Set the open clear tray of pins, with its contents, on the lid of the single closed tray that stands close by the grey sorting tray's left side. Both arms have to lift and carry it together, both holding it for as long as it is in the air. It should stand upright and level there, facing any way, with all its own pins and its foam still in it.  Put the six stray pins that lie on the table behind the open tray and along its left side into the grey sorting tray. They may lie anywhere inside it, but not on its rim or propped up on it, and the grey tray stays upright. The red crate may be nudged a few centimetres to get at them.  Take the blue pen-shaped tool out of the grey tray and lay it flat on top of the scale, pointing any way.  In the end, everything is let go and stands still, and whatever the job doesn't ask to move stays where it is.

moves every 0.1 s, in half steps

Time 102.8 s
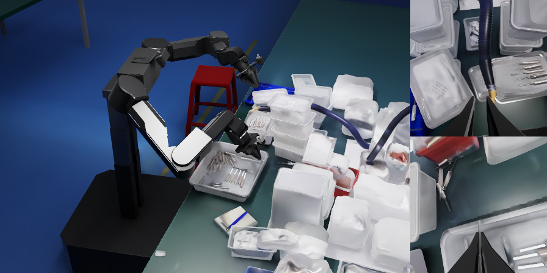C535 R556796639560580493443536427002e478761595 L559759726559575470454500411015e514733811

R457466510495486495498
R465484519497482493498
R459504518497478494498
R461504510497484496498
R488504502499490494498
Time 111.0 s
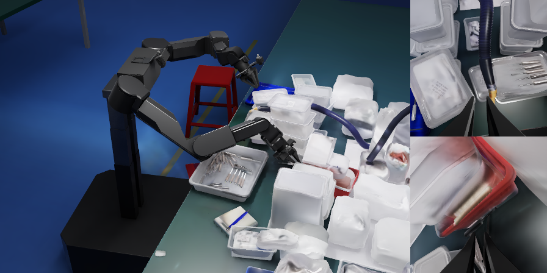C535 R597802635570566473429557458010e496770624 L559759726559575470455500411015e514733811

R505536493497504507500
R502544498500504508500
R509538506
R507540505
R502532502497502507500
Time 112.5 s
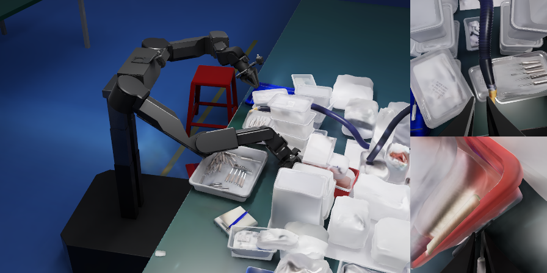C535 R602811632568567472428557461006e499769628 L559759726559575470455500411015e514733811

R494524509497500507489
R494520511497500505500
R496518509
R496518509
R496518509
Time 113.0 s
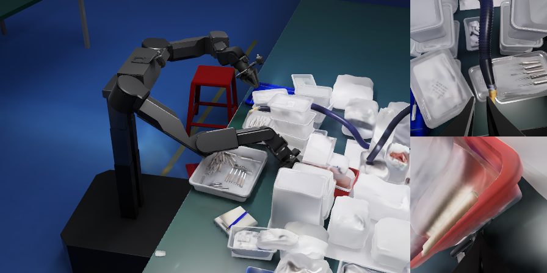C535 R602812633568567471427556461000e499769628 L559759726559575470455500411015e514733811

R496516509
R495514505
R496512503
R496512501
R496510501
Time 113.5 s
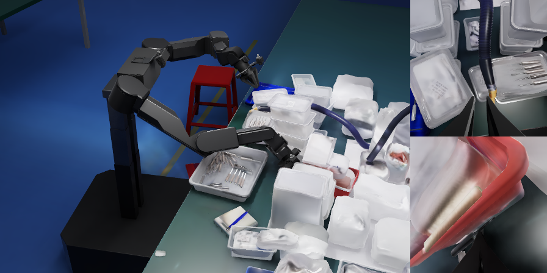C535 R602812633568567470427556460000e499768629 L559759726559575470454500411015e514733811

R496510501
R496510501
R496510501
R496510499
R496510499
R496510499
R496510499
R496510499
R498498498
R500486498
R492476502500500502514
R486466503500500500511
R484448501501498496510
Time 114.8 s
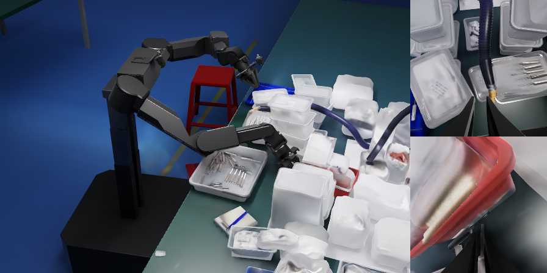C535 R599811634564571469424551460009e499768629 L559759726559575470454500411015e514733811

R483438497502498491500
R488428490500498490500
R493430493502498489500
R499454494502500491500
R504474491502500491500
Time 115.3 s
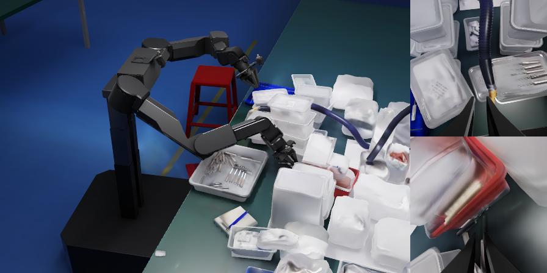C535 R595803635565570470425552459010e497769625 L559759726559575470454500411015e514733811

R504488489503500493500
R504488487503502493500
R501488485
R502484487
R502482487
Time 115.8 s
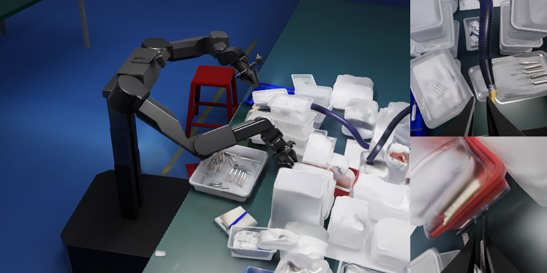C535 R595804635565570470425553460010e497769625 L559759726559575470454500411015e514733811

R502484487
R502486489
R501490494
R502494500
R500496500
